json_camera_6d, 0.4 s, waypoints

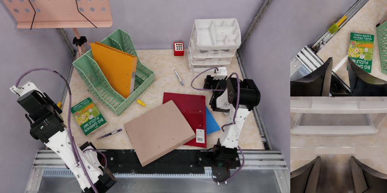R 405 -108 1094, 4 -76 65, 100 0 -5, 62. L -397 59 734, -54 -21 81, 72 -62 32, 30. Camera 937, -4 -50 -87
{"right": {"position": [0.405, -0.108, 1.094], "rotation": [-0.039, -0.652, -0.757, 0.998, 0.005, -0.055], "gripper": 0.062}, "left": {"position": [-0.397, 0.059, 0.734], "rotation": [-0.437, -0.756, -0.487, 0.717, -0.620, 0.319], "gripper": 0.030}}

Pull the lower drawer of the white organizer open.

{"right": {"position": [0.405, -0.100, 1.087], "rotation": [-0.039, -0.657, -0.753, 0.999, -0.005, -0.047], "gripper": 0.049}, "left": {"position": [-0.397, 0.059, 0.734], "rotation": [-0.437, -0.756, -0.487, 0.718, -0.620, 0.318], "gripper": 0.030}}
